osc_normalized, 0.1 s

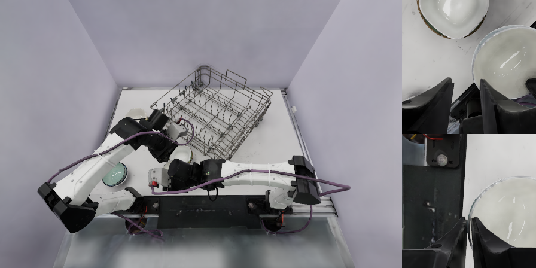R 54 122 166, 0 69 -72, 100 6 6, 4. L 169 158 207, 18 -32 -93, -77 -64 7, 31. Camera -111 10 853, 51 0 -86, 0 -100 0

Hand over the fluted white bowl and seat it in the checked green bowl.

[0.000, 0.000, 0.000, 0.000, 0.000, 0.000, 1.00, 0.000, 0.000, 0.000, 0.000, 0.000, 0.000, 0.28]
